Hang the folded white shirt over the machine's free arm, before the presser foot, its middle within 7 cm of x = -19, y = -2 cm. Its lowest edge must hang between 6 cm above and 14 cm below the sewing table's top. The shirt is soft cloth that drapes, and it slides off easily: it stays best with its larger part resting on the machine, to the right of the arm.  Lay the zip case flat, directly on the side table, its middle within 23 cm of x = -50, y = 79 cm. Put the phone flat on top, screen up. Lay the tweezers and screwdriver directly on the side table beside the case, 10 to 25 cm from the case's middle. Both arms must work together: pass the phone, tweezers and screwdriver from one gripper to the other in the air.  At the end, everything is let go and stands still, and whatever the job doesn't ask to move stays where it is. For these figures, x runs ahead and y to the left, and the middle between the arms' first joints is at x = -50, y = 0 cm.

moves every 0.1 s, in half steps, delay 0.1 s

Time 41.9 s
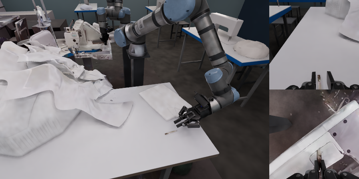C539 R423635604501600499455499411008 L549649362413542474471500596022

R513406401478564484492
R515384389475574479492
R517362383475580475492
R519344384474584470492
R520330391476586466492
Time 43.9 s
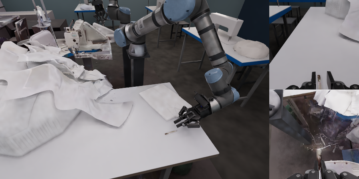C539 R431581571519591462402515486008 L548649362413542474471500596022

L363424487503524497500
L303392490506534496500
L242364501506544494500
L285388505504536495500
L246370527504544493500
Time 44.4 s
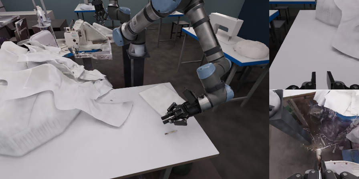C539 R431581571519590462402515486008 L526636360411544486484499599022

L311404526504532495500
L257380555504542493500
L312408548504532495500
L251380586504544493500
L306408573504534495500
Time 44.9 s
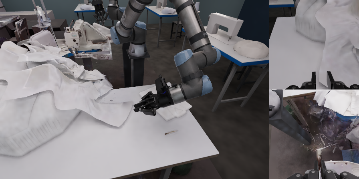C539 R430581571519590462402515486008 L493619365412547505504497600022

L247380623503546492500
L304408602502536494500
L250382662503548492500
L311410634502538494500
L265388701501550490500
